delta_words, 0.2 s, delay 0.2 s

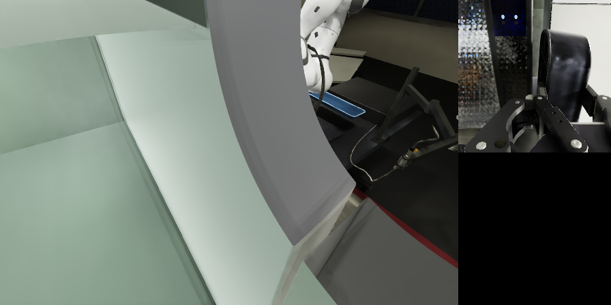R -44 309 631, -95 0 -32, 0 -100 0, 44. Camera 957, 0 66 76, 100 0 0

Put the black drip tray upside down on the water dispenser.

R left 2 down 18 near 3 tipaway 0 close 40
